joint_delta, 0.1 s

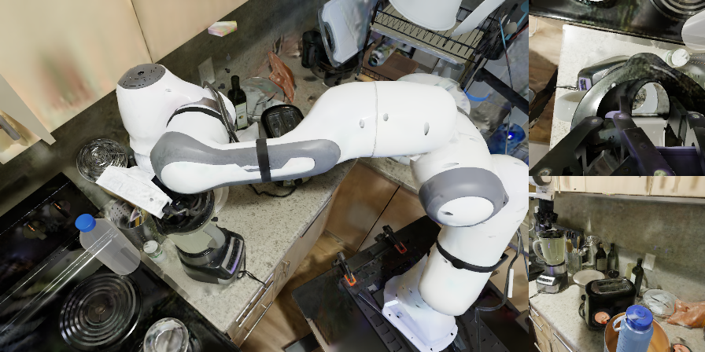R joints 19 15 34 -86 -1 102 109, 405 504 373, -8 14 -99, 85 52 0, 40. Camera 7 495 1032, 48 -27 -84, -50 -87 0

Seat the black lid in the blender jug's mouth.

R472497506467557536460460
